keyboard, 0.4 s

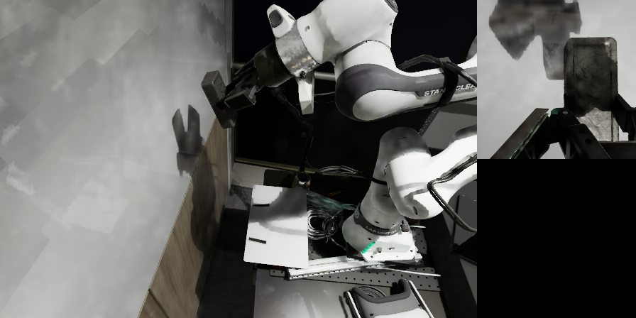R -31 383 525, -73 67 16, -20 2 -98, 45. Camera 936, 0 75 67, 100 0 0

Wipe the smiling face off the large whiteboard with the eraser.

> x40
